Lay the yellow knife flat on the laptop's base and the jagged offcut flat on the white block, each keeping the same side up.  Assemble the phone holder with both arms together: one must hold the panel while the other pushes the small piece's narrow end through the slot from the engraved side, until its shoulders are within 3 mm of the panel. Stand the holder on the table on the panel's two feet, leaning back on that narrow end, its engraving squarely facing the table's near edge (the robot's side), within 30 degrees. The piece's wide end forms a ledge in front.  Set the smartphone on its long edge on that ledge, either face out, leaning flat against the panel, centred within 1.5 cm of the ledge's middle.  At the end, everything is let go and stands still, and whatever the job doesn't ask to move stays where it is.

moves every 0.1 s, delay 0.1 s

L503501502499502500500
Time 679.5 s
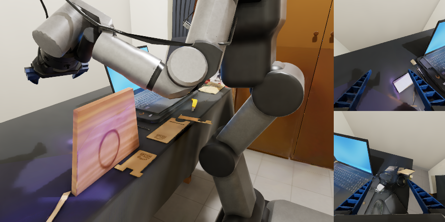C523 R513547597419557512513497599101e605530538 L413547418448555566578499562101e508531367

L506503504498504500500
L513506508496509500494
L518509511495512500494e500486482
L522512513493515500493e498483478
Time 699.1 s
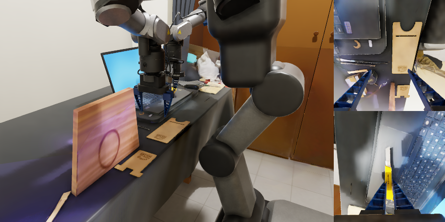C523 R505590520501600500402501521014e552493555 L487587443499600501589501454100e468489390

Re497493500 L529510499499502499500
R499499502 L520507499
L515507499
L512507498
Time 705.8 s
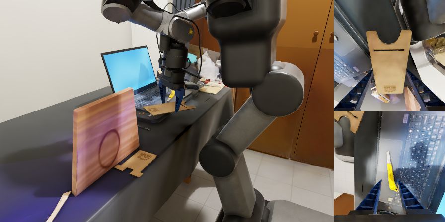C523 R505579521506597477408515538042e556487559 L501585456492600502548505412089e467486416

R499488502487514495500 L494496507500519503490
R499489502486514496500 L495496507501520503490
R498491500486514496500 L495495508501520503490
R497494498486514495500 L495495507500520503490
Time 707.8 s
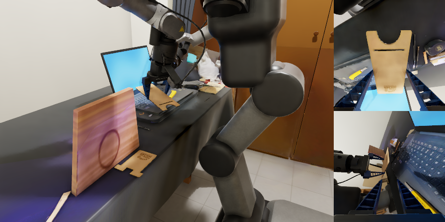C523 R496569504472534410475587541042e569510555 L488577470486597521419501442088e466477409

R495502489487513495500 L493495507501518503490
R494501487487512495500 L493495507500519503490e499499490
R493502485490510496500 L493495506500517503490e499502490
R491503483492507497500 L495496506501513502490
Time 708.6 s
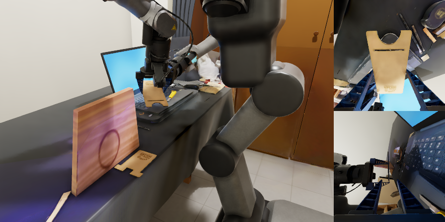C523 R490570493456519412489596526042e573518551 L484575474488596525403495475088e465475405

R496503493 L501499502
R496504493 L501498501
R495503492 L501498501
R495503493
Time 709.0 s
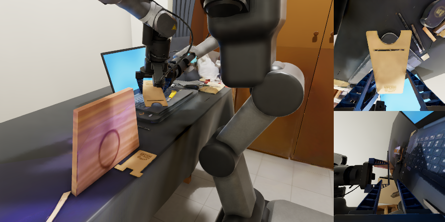C523 R489571490456518412489596526042e572519550 L484575474489596525403495475088e465476404

R496502493
R496502494
R496502494
R497502495e501505496
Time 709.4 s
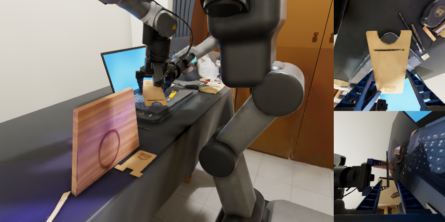C523 R488572488456518412489596526042e571520549 L484575474488596525403495475088e465476404

R498502497e502504497 Le500504496
R498500499 Le500504496
hold
hold
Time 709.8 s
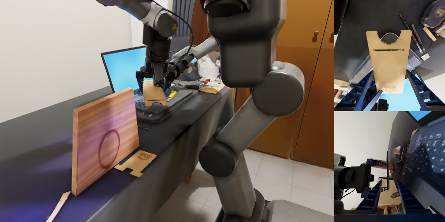C523 R487572487457519412488596526042e571521548 L484575474489596525403495475088e465477404

hold
hold
hold
hold
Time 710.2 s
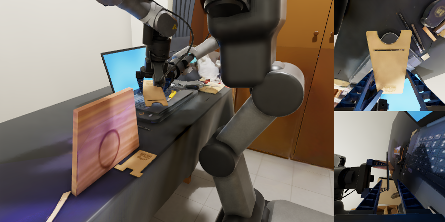C523 R487572487456519412489596526042e571521548 L484575474489596525403495475088e465477404

hold
R500501500500500500480
R500501500500500500480
R500500500500501500488
hold
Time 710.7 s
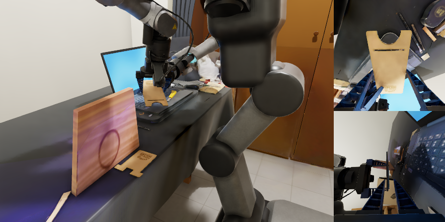C523 R487572487456519412489596526023e571521548 L484575474489596525403495475088e465477404

hold
hold
hold
R500500501500500500478
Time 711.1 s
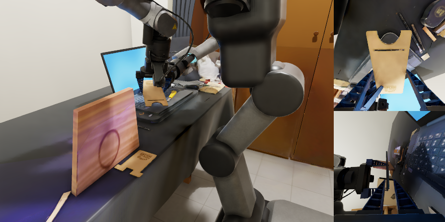C523 R487572487456519412489596526023e571521548 L484575474489596525403495475088e465477404

R500500500500500500478
R500500500500500500490
R499502501
R499502501
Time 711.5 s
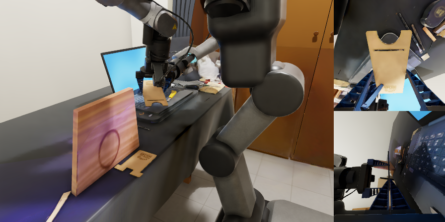C523 R487571486456518412489596525003e571521548 L484575474489596525403495475088e465477404

R500502501
R500502501 L500500500500500500514
R500502501 L500500500500500500514
L500500500500500500510
R501497498
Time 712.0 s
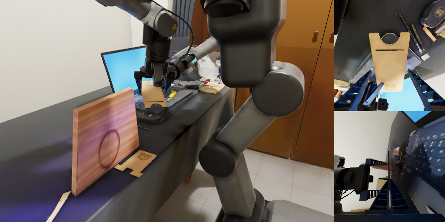C523 R487573487455519413489596527003e571521548 L484575474489596525403495475101e465477404

R501497498
R500498498
L500496499
L501493498
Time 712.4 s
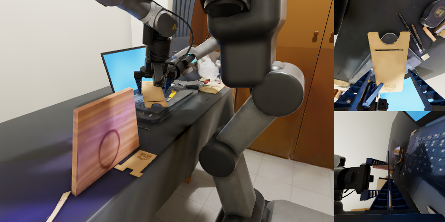C523 R487572487455519412489596526003e571521548 L485574474489596525403495475101e465476403

L502488496502499498500
L503486493504498497500
L504487491506495495496
L507490489508493492500
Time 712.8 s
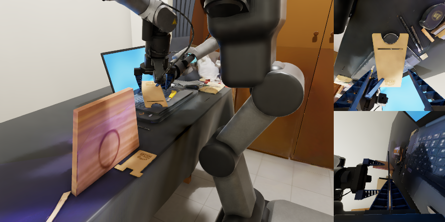C523 R487572487455519412489596526003e571521548 L486569471492595530404501472100e466474395

L508496486511491490494
L508500485512489489500
L509502484511489488500
L509502485512490488500
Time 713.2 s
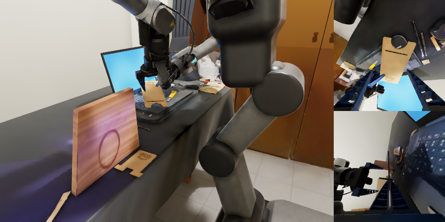C523 R487572487455519412489596526003e571521548 L489568467500589545410520461094e470475379

L509502485512489488495
L509503483511489488495
L509502484511490488495
L509502484511489488500
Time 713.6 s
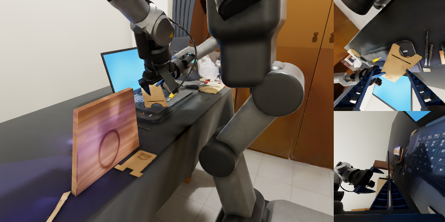C523 R487572487455519412489596526003e571521548 L493567462507578562422543455089e478476364

L508502484511489488495
L508504483511490488500
R500499501501499502498 L508504483511489488500
R500497502502499503498 L508504483511489488500
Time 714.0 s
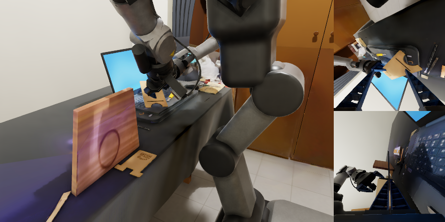C523 R487572487456518412488596526003e571521549 L496567457509565576437563454085e489480352

R499494505505499507498 L508504482512489488493
R499490508508498510498 L508504481512488487493
R499488511509498512498 L506505475511486489489
R498486511510497514498 L504507471509485491493e537506483
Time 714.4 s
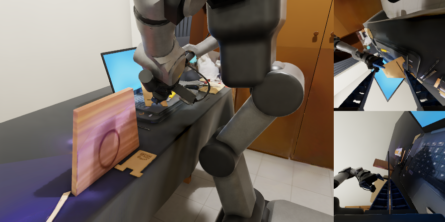C523 R487568488456521413476591534003e573519551 L500567451505548587454579459075e504487342

R498486511511497514498 L502509466507484493489e533499487
R498487511510497514498 L501509462507483493492
R499490509507498509498 L502508471504488495495
R499491508507499508498 L501508472503489497492
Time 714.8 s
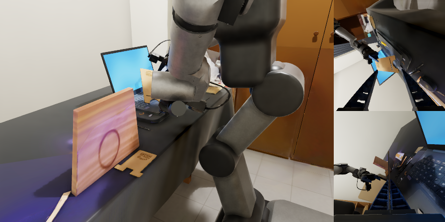C523 R486563492456523413459581543003e575515554 L500570438491540591469586459065e518488337

R498490509508498511498 L499506469505487498492
R499491508507498510498 L500509469503488497496
R499491508507498509498 L500508470504487497492
R499489509508498511498 L499507466505486497493
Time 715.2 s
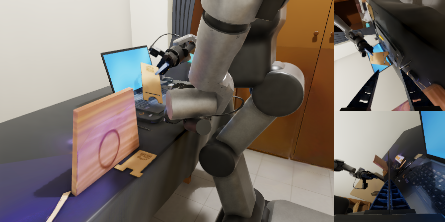C523 R486559494455526414447570549003e577513556 L500571427477533591478590462055e527489335

R499491509507499509498 L501509469503488497495
R499492509507498509498 L502508470504488497492
R499491509509498511498e507498502 L502507467505486497492
R499491508507498509498e507499502 L503509470503488497500
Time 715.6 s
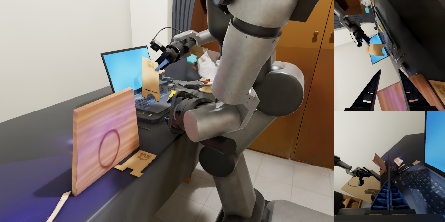C523 R485555497454528416436555554003e578511557 L499573414461528588488593465044e536491335

R500490508506498509498 L502507471504488497492
R500490509508498511498 L501507466505486497493
R499492509507499509498 L502508470504488497500
R499492508507499509498 L501508471504488497500
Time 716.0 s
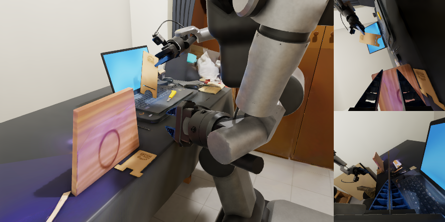C523 R485551499452529417428541556003e581510558 L500576402447524581497595469037e543494337

R499490509509498511498 L500508467505486497500
R499491508507498509498 L501508471504489497500
R499493508506498508498 L498511473503489497500
R500493508507498508498 L493513470504486497500
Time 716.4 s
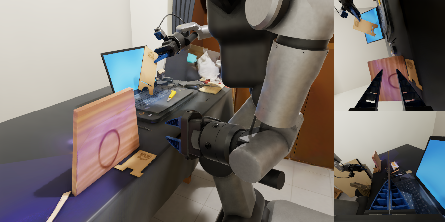C523 R484548501451530418422526557003e582508559 L499578390435521573505597476037e548498339

R500494507506499507498 L494512475504488498500
R500496505504500505498 L491514477503489498500
R500499504502500503498 L487516476503488497500
R500499504502500502498 L487516477503488498500
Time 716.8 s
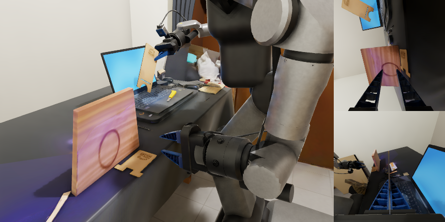C523 R484545503450531419419517557003e583507560 L495584380424521561512598482037e552504341

R500500503 L492509487501493499500e507510507
R500501503 L494508490501494499500
R500501503 L493508488501494499500
R500501503 L493509488501494499500
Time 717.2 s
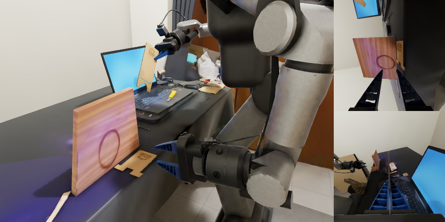C523 R484545503450531419419516557003e583507560 L492588374418521554516598486037e554508344

R501500502 L493506490501495499500
L496505493501496499500
L497505494501497499500
L497505495501497499500
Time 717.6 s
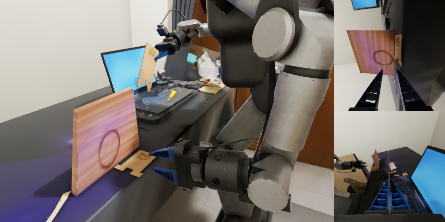C523 R484545504449532420419515557003e584507560 L489590371416521549517598488037e554510345

L497504494
L497504494500497500500
L497504494500497500500
L498503498
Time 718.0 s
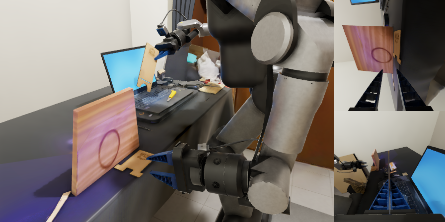C523 R484545504449532420419515557003e584507560 L488591369414521546518598489037e554511346

L499501499
hold
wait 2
L500504500
L499508501
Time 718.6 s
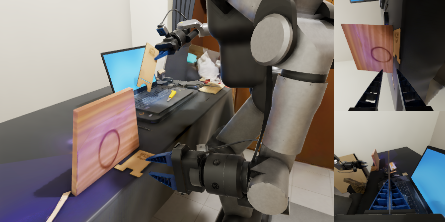C523 R484545504449532420419515557003e584507560 L488592369414521546518598489037e553513347

L497514503
L496519505
L493520507
L491518508
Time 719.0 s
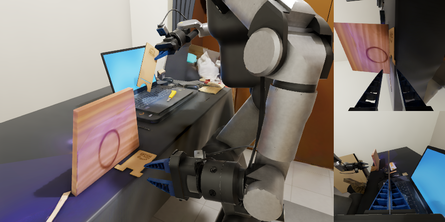C523 R484545504449532420419515557003e584507560 L486599370413521545518598489037e552519350

L489511508
L488507509
L490504507
L491502506
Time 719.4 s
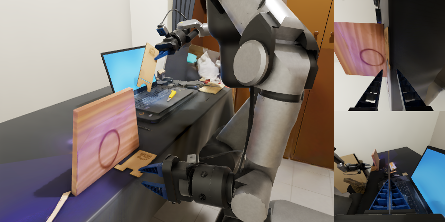C523 R484545504449532420419515557003e584507560 L481602373414521546518598490037e549523352

L494501504
L496501503
L498500501500500500464
L499500500500500500464
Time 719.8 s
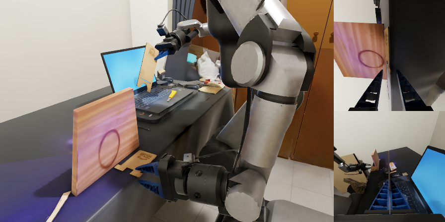C523 R484545504449532420419515557003e584507560 L480602374414521546518598490023e548523353

L500500499500500500478
hold
hold
hold
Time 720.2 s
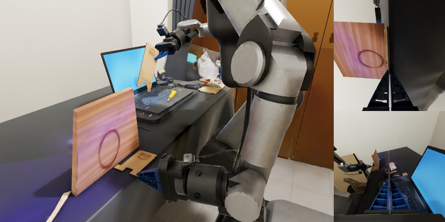C523 R484545504449532420419515557003e584507560 L480602374414521546518598490004e549522352

L501497500
L503494500
L508489501501500498498
L512486501502501497498
L516484507504503494498
